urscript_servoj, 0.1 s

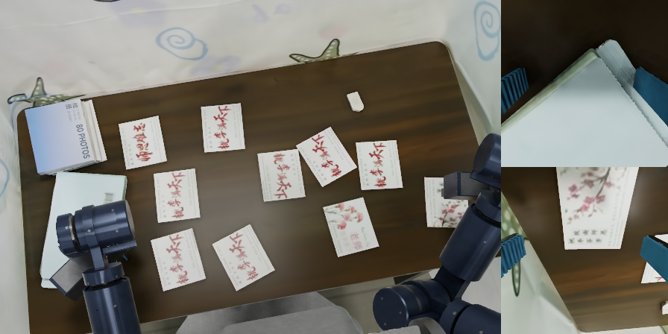R joints 125 -118 106 113 -43 -124 -19, 307 -456 94, 18 -4 -98, 22 98 0, 92. L joints -90 -113 -85 109 -154 112 146, 295 287 21, -5 3 -100, -61 79 5, 80. Camera 82 31 1211, 31 -6 -95, -18 -98 0
servoj([2.1854, -2.0602, 1.8451, 1.9744, -0.7436, -2.1712, -0.3266]) # right
rq_move(0) # right
servoj([-1.5760, -1.9723, -1.4877, 1.8968, -2.6815, 1.9564, 2.5509]) # left
rq_move(32) # left

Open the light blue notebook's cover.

rq_move(3) # right
servoj([-1.5791, -1.9710, -1.4913, 1.8823, -2.6832, 1.9518, 2.5470]) # left
